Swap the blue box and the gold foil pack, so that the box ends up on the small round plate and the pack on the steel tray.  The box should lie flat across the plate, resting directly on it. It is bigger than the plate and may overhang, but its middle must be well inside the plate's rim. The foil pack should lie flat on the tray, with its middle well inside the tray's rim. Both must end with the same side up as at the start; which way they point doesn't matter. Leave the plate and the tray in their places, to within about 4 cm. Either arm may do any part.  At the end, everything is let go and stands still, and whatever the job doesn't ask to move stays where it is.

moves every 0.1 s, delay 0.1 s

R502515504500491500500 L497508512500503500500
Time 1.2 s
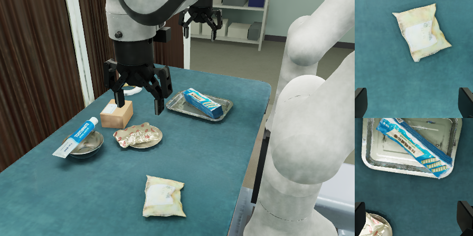C533 R520584503499600501594501466085e632500463 L479586388501600497592498461085e587500346

R504530507500483500500 L493517525500505500500
R505547512500477500500 L489527539501507500500
R504551513500473500500 L487529543501508500500
R504552514499472500500 L487527544501508500500
R505552514499472500500 L487527544500508500500
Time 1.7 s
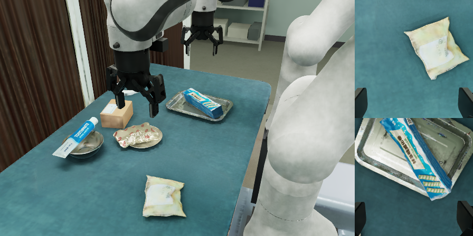C533 R523605508500600500600500509085e626498469 L475598405500600498586499449085e573495351

R505551514500473500500 L487529544500508500500
R505550513500473501500 L487529543501508500500
R503542511500477501500 L487528543501508500500
R503534510500482500500 L487528543501509500500
R500516505500491500500 L487528544500509499500
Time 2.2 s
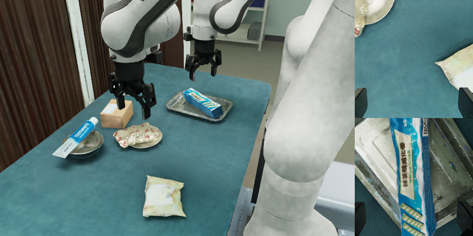C533 R525627513500600500588500548085e613494477 L469611425500600499578499438085e554493362

R499505501 L486529544500508500500
R499498500 L485528543500508500500
L486529543501509500500
L488528543501509500500
L487528544500508500500
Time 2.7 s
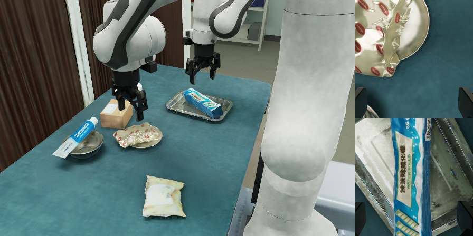C533 R525630514500600500585500552085e609493479 L463626447500600500567500426085e533498377

L489523535500506500500
L490519529500505500500
L494508512
L498502504
hold
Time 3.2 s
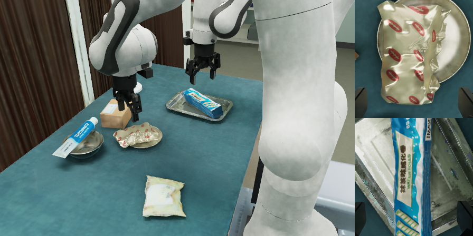C533 R525630514500600500585500552085e609493479 L459635461500600500560500420085e522506386

hold
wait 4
R500509500502500498500 L493506496500499502500
R501518500503500495500 L486512491500498504500
R500528501505500493500 L478521487500497506500
R498531503505500492500 L476524486500497506500
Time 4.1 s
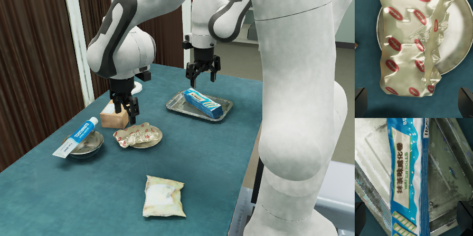C533 R526634513504600502585495552085e603493480 L455638458497600500562502421085e521507387

R498526503505500494500 L479520489500498506500
R499526502504500496500 L485524492500498505500
R499525502503500498500 L490529495501498505500
R500524502 L493530497501498504500
R498520502 L495525498
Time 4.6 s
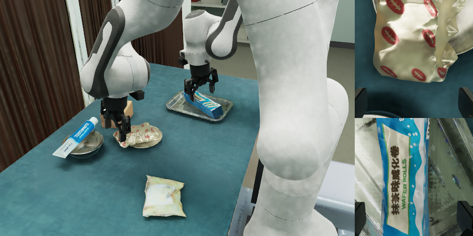C533 R526648514513599507584485552085e584495483 L447651453488599500565508424085e515512390

R499515501 L498518500
R500510500 L499512502
R499505500 L498507506500502500500
L496500509500504500500
R499499501500500499460 L499499511501510498500
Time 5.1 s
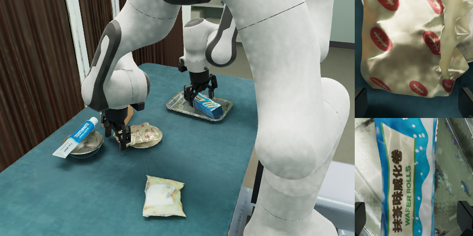C533 R526653514513599508584485552085e576497485 L446657454486599501563509423085e511516393

R500499500500500499460 L502502510503515495500
R500499500500500500460 L501503505503510496500
R500499500500500500460 L500502504503509496500
R501500500500500500460 L504501508502512495500
R500500500500500500462 L504502508503511495500
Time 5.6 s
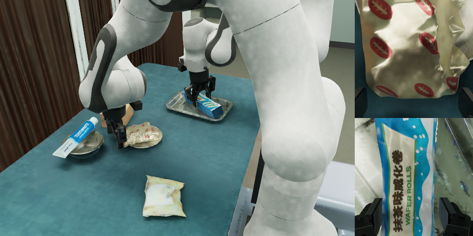C533 R526653514513599508584484552049e577497485 L447657457493600506547509412085e508517390

R500500500500500500470 L501501505501511497500
R500500500500500500470 L505502506501512499500
R500500500500500500470 L506501508500510500500
L501501503500504500500
L498501500
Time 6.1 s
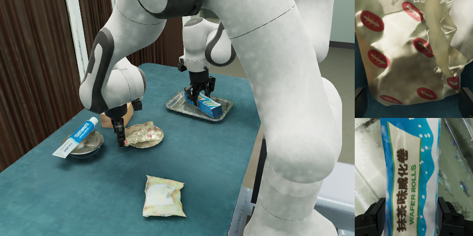C533 R526653514513599508584484552044e577496485 L449658459497600508531509405085e505518388

hold
hold
hold
hold
hold
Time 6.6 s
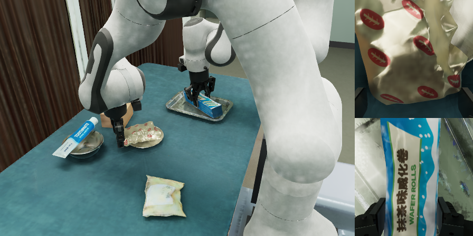C533 R526653514513599508584484552044e577496485 L449658459497600508531509405085e505518388

hold
hold
L500500499500500500489
L501500499500500500489
L501500499500500500492
hold
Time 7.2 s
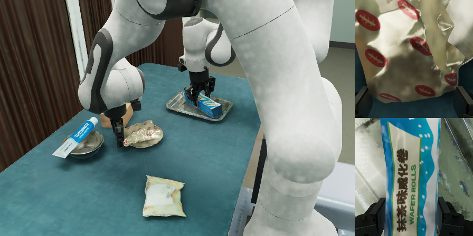C533 R526653514513599508584484552044e577496485 L449658459497600508531509405075e505518388

hold
hold
L500500499500500500510
L500500499500500500510
L500500499500500500508
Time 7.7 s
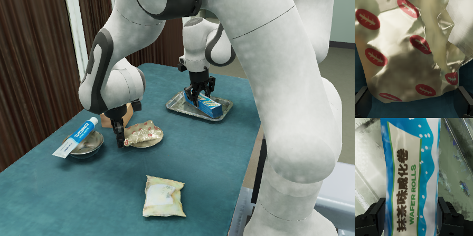C533 R526653514513599508584484552044e577496485 L449658459498600508531509405081e505518388

hold
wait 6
L501500501500497500500
L503500501500493500500
L503500501500495500500
hold
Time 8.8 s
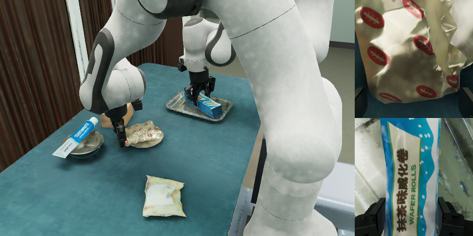C533 R526653514513599508584484552044e577496485 L450658459497600508536509407085e505518388

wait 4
L501501500
L502501500
L502501500
hold
L501500500500500500489
L501500500500500500489
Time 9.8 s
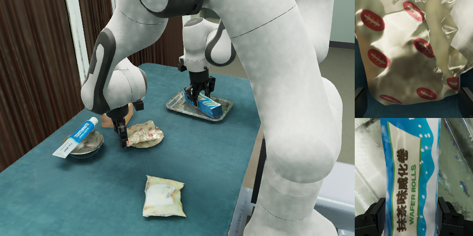C533 R526653514513599508584484552044e577496485 L450658459497600508536509407082e506518389

L501500500500500500492
hold
hold
hold
R500487500 L500489500500500500478
R500475500 L500478500
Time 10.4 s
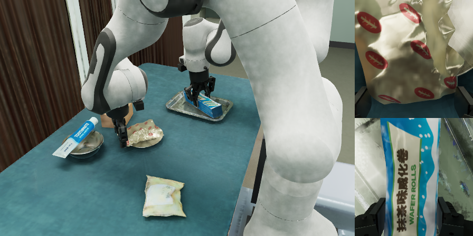C533 R526652514513599508584484551044e579496485 L451658459497600508536509407077e507517388

R502456504501502500490 L503458502500505500490
R506448507501504500490 L505448504499510500490
R517459524502505500490 L517452517499513500490
R526475537502506500490 L526462528499515499490
R533491548502506500490 L536482540499515499490
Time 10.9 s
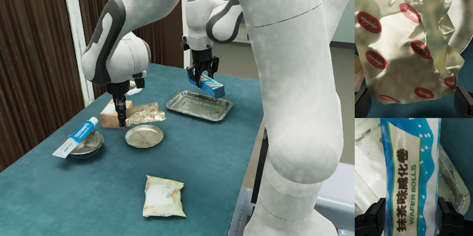C533 R530633521514599510588484545044e601493479 L455637464497600508522508403077e515508384

R531493547502506501490 L535493541499515499490
R528491546502506501490 L535500542499515500490
R529491547502506501490 L535501544499515500490
R529492547502506500490 L534499544499514500490
R529492547503506500490 L534499544499514500490
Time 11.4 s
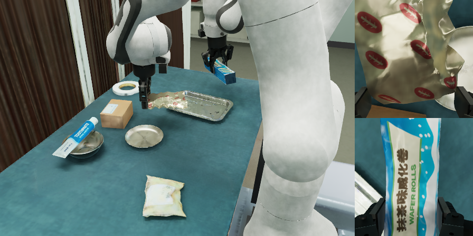C533 R546629545514598511593483533044e607493479 L475634485500600507494507400077e518510391

R523494539502505500490 L534500543499515500490
R518495532502503501490 L534500543499515500490
R507498515 L535499544499515500490
R501499504 L534499544499515500490
R497500498 L534502544499515500490
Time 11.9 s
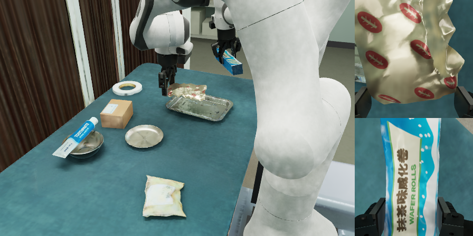C533 R556626561514598513595483526044e607493481 L494634508501600506467506406077e519517402

R498499500 L534505544499515500490
L528521538499514500490
L523535532498514500490
L510547518499511500490
L502548510500507500490
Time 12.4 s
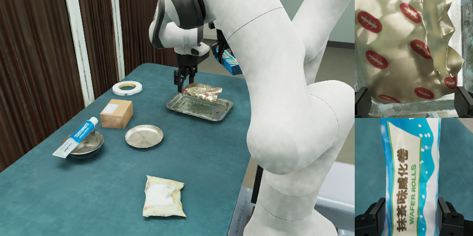C533 R556626560514598514595483527044e607493481 L511645526503600503443504418077e520530416

L497533503501503501490
L497522502
L498507503
L498500502
L498499502
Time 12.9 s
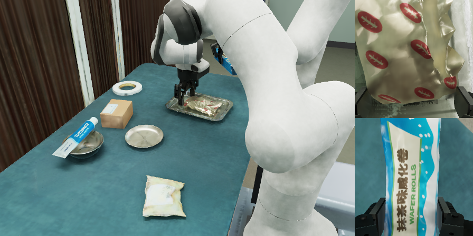C533 R556626560514598514595483527044e607493481 L511658527502600503440504420077e518539421

hold
hold
hold
hold
hold
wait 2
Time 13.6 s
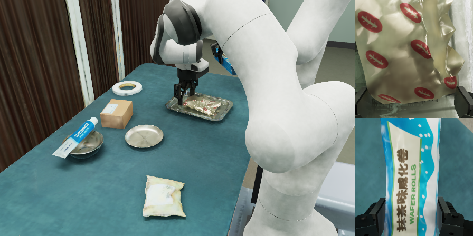C533 R556626560514598514595483527044e607493481 L510658527502600503440504420077e518539421

hold
L500500500500500500514
L500501500500500500508
L500501500500500500508
hold
L493493505
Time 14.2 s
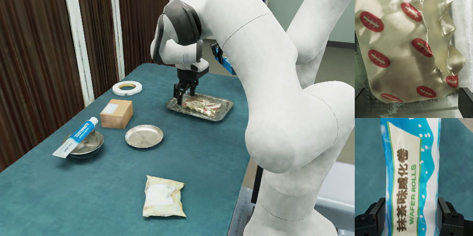C533 R556626560514598514595483527044e607493481 L510658527502600503440504420085e518539421

L486485510
R490501488 L487465506
R479502476 L495451498
R467504461 L489455477
R464504458 L478469461
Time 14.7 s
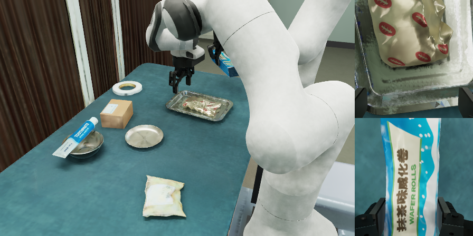C533 R548627552514598513595483527044e606493480 L505640528501600503440503420085e518533416

R463503457 L468491451
R463503457 L468496452
R463503457 L472494453
R463505457 L472492452
R462505458 L470493452
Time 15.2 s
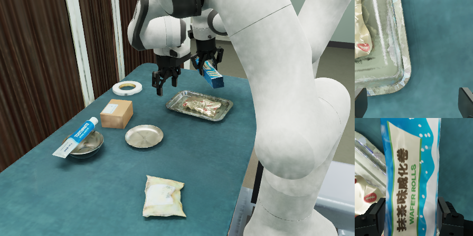C533 R531628532514598513595483527044e602493479 L489636506502600503440503420085e515519402

R462504458 L469495452
R462504458 L470494453
R463504458 L471494452
R462505458 L471493453
R462504458 L470494453
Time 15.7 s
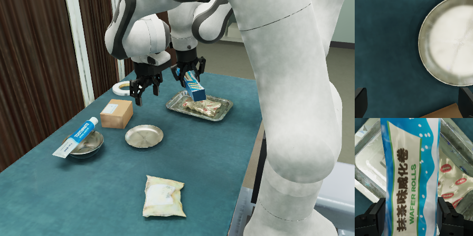C533 R511630509514598514595483527044e591493478 L472633482502600503440503420085e515510388

R462504458 L469494453
R462504458 L470494453
R462505459 L470493453
R462505459 L470493453
R462505458 L469494453
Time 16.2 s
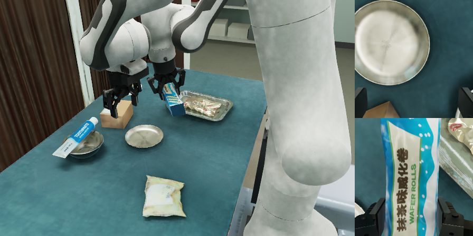C533 R492632487514598513595483527044e576496476 L456630458502600503440503420085e517505378

R462504457 L470494453
R463511459 L470494454
R465518462 L470493454
R476534475 L475495462
R485543487 L480496470
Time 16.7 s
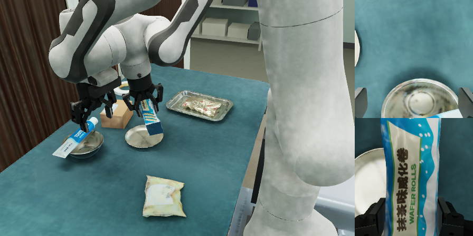C533 R474637466514598513595483527044e559503473 L439627434502600503440503420085e518503370

R495538498 L492498487
R497526501 L499499496
R498508501 L503500501
R499502500 L502499500
hold
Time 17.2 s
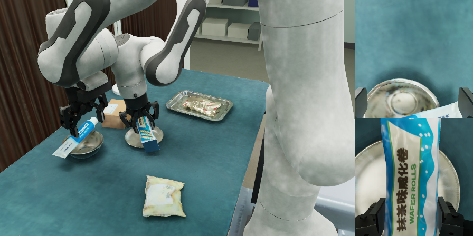C533 R472650464514598513595483527044e549510472 L436627429502600503439504421085e518503369

hold
hold
hold
hold
hold
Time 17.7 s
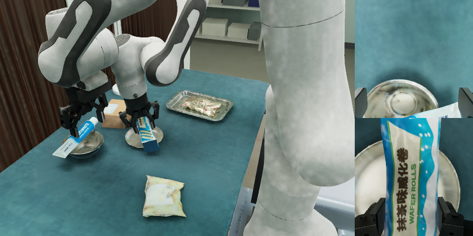C533 R472650464514598514595483527044e549510472 L436626428502600503440504420085e518503369

hold
hold
hold
R500500500500500500540
R500501500500500500540
R500501500500500500540
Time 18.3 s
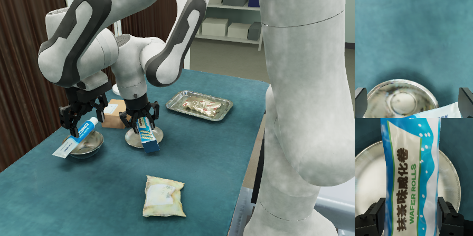C533 R472651464514598514595483527048e549510472 L436626428502600503440504420085e518503369

R500501501500500500532
R500487500500500500523
R500474500500500500514
R501459500499500499505
R503455499
